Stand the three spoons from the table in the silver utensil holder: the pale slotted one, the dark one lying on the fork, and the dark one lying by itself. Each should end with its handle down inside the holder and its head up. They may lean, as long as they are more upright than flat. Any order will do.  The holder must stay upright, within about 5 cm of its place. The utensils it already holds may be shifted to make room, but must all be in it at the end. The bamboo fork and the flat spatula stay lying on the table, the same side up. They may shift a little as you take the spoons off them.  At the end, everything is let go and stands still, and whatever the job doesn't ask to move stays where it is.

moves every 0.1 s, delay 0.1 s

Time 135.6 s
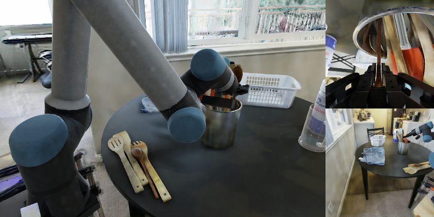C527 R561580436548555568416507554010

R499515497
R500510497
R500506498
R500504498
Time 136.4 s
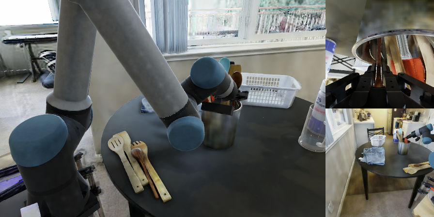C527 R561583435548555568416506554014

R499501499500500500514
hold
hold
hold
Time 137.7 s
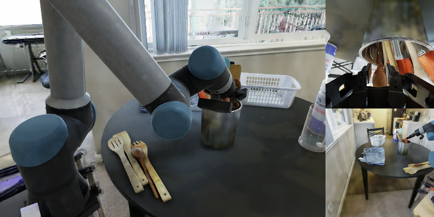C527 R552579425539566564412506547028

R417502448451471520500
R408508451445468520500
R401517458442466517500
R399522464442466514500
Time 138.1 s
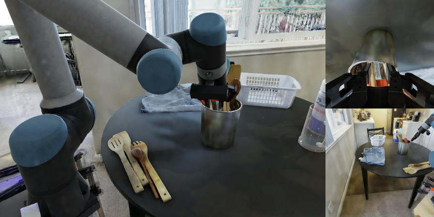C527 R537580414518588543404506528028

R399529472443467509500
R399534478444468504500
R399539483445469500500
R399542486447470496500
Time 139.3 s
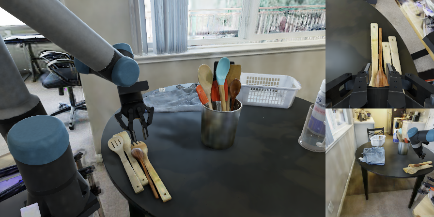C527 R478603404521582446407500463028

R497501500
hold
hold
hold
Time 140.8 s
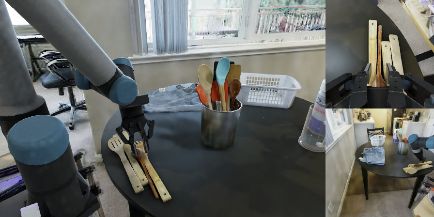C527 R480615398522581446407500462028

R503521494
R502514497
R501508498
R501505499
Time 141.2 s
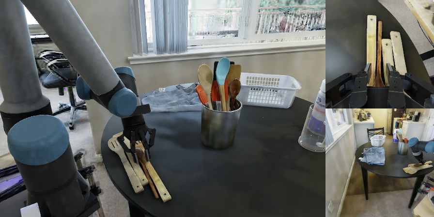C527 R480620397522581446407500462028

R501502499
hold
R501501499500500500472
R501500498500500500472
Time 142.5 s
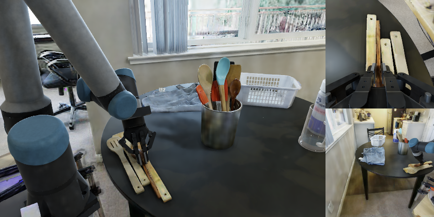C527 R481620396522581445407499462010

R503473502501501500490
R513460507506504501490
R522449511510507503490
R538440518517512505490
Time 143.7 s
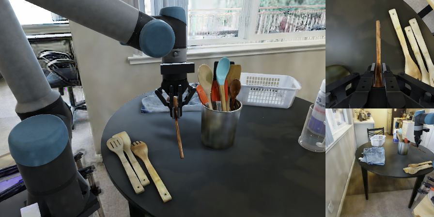C527 R513581412501599488400501498010

R581421536535525496490
R581421536535524494490
R581421536535524493490
R577425534533523492490
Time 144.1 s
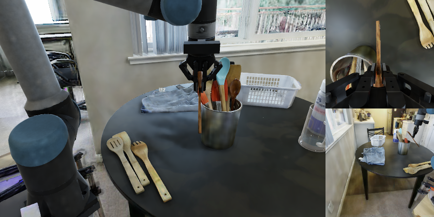C527 R532563420505598516402502519010

R572430531530521491490
R558443525524517492490
R545455519519513493490
R530469513512509495490
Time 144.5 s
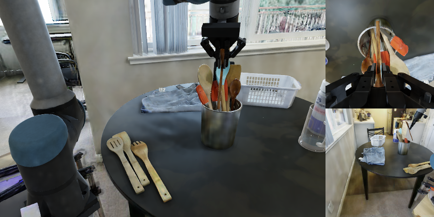C527 R548547427516591537407502536010

R518481508507505497490
R510489505504503498490
R505494503
R502496502
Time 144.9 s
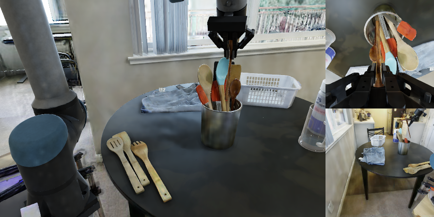C527 R552543429520589541408502540010

R501497501
R501498501
R500498501
hold
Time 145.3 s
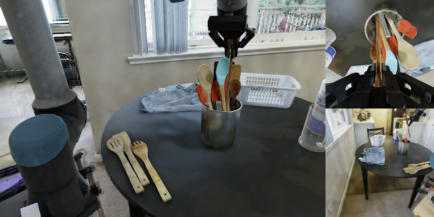C527 R553543429521588542409502540010

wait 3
R502500504503502498490
R505500508506505496490
R511503515513511492490
R516506522519516487490
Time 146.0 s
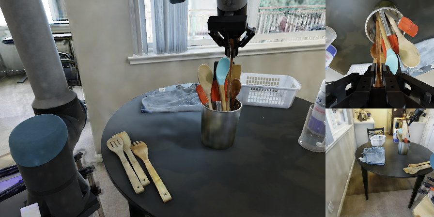C527 R553542430523587544409503542010

R517518521520517486490
R516529519519517486490
R511545510514512490490
R507558503509508494490
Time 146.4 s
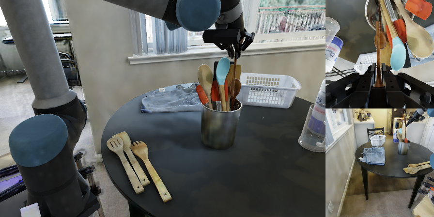C527 R558546435538576552416505554010

R503568497505504497490
R501574493502502499490
R500576491
R499576490
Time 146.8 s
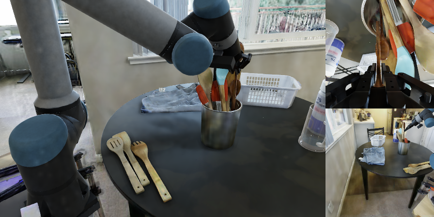C527 R560562435544572554419505559010

R499570490
R499564491
R499553493
R499543494
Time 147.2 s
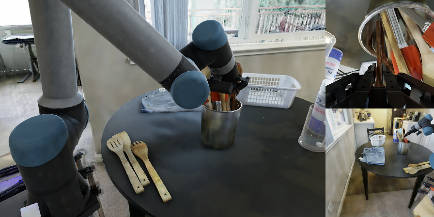C527 R560578433544572554419506559010

R499531496
R499522497
R499515497
R498510498
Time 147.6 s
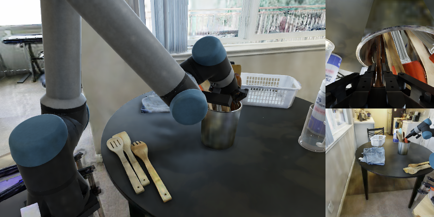C527 R560584432544572554419506559010

R498507498
R498505499
R498503499500500500518
R498502499500500500518
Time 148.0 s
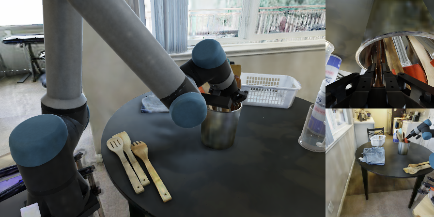C527 R560586432544572554419506559010

R499502499500500500518
R499501499500500500518
R499501499500500500514
hold
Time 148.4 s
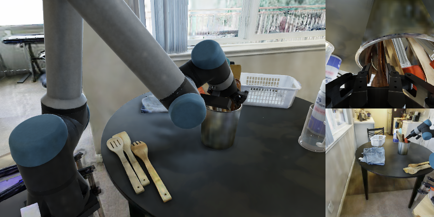C527 R559586432544571554419506559028

hold
hold
hold
hold
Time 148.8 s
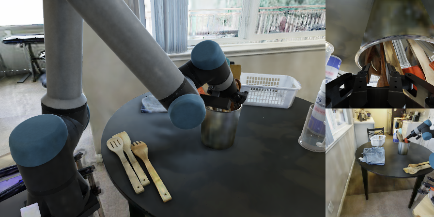C527 R559586432544571554419506559028

R498496498
R496493495
R488485487499499501500
R480478479497497502500
R465474466492492505508
R452473456486487507508
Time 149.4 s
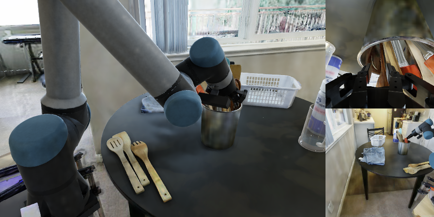C527 R557584429543572554419505558028

R436480449478481510508
R424486445472476511508
R412497449467472511500
R405506454463470511500
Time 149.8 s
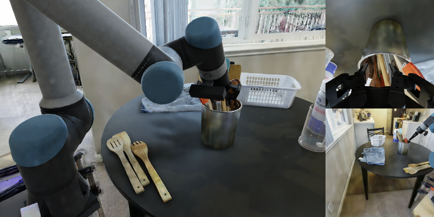C527 R541579416529585544410508543036

R399515465461469509500
R395523474460469507500
R394529484460470504500
R394533491460471501500
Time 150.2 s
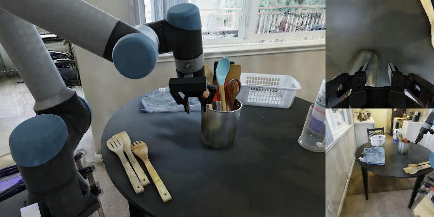C527 R520582408515596523402511519036

R395536497461472497500
R395537500461473495500
R397538503462474491500
R398538505463474489500
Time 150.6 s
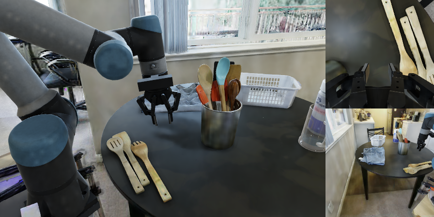C527 R491592408514599491401513489036

R406535506467476487500
R413532506470478487500
R431525505476482488500
R447519503482486490500
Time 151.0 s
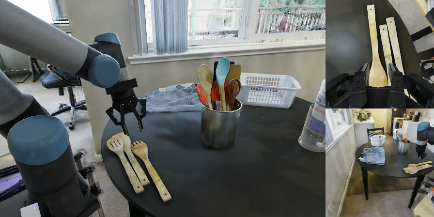C527 R469601409527591468407515466036

R465512502488490493500
R479507501493494495500
R489504500496497497500
R494502500
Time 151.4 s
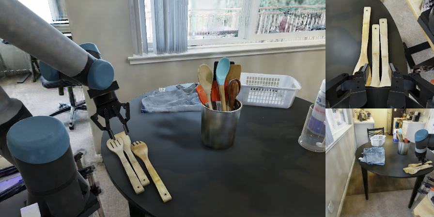C527 R461604410534586462411517458036

R497501500
hold
hold
hold
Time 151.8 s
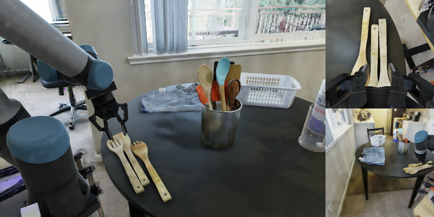C527 R460604410535585461411517457036

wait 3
R502505498
R503511496
R506526489501499500500
R508539484500498501500
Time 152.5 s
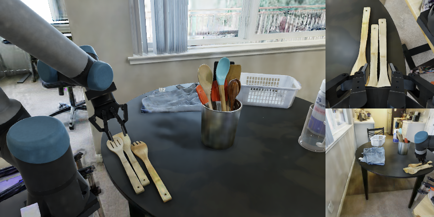C527 R460605409535585461411517457036

R508544482
R507546482
R505538486
R503530490
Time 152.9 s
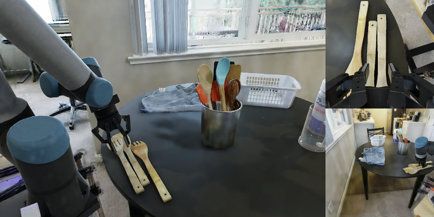C527 R462616405535585462412517455036

R502521494
R501514496
R500509497
R500505498
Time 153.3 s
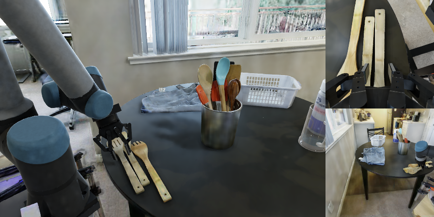C527 R463621404535586462412517455036

R500503499
hold
R500501498500500500464
R501501498500500500464
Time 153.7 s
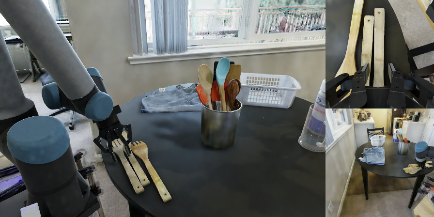C527 R463621404535586462412517455036

R501500498500500500464
hold
R500500499500500500473
R500500500500500500479
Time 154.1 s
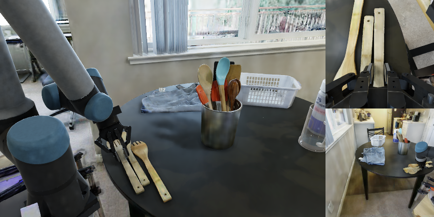C527 R463622404535585462412517455020

R500500500501500500479
R500496500500500500479
R500493500
R501482500
R503473501501500500490
R515460505504500502490
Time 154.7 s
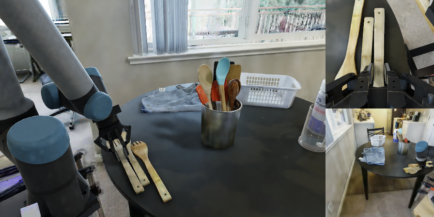C527 R463620403535586462412516455020

R526450508507500504490
R544442512512500508490
R559436516516500511490
R572432518520500513490
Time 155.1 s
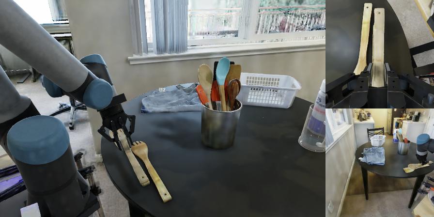C527 R468610405532588466411515456020

R580429520522500514490
R585427521523501514490
R588426521524501514490
R589426521524502514490
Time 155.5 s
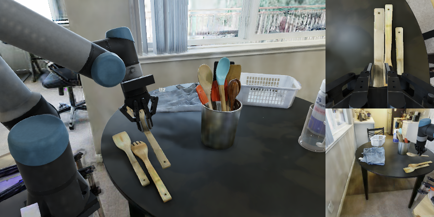C527 R489592411519597484409511459020

R589426521525502514490
R590426521525502514490
R590426521525502514490
R590427522525503514490
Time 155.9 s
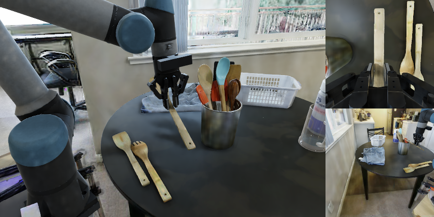C527 R510575416507600504408508463020

R590427522526503514490
R589427522526503514490
R589427522526504514490
R584431521524504513490
